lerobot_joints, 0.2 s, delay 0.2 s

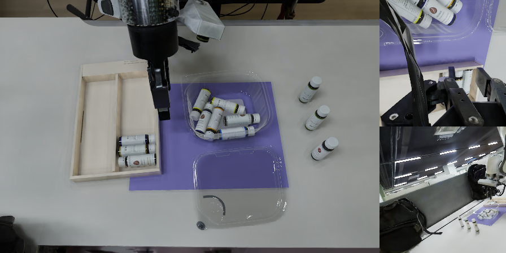R joints -50 33 25 -131 -60 183 112, 577 -132 102, 42 5 -91, 90 11 42, 28. Camera 836 -81 553, -44 0 -90, 1 100 -1
{"j1.pos": -49.6, "j2.pos": 32.8, "j3.pos": 24.8, "j4.pos": -130.5, "j5.pos": -59.8, "j6.pos": 182.6, "j7.pos": 111.9, "grip.pos": 35}

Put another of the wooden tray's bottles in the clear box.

{"j1.pos": -47.1, "j2.pos": 39.1, "j3.pos": 16.3, "j4.pos": -124.9, "j5.pos": -63.6, "j6.pos": 191.5, "j7.pos": 111.4, "grip.pos": 35}
